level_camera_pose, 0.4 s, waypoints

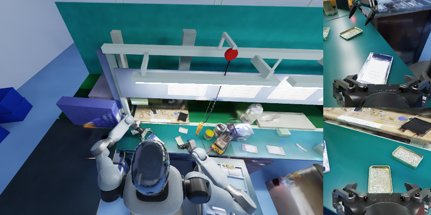R 202 1144 557, -28 69 67, 92 0 39, 103. L -89 1146 590, 71 62 -34, -44 1 -90, 103. Camera 1193, 1 75 66, 100 -1 0
R550786389472569567592500539103 L478787397571562466456501410103

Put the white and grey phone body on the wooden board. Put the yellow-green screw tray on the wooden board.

R550787390472570566592500540103 L480788400567563460449501414103
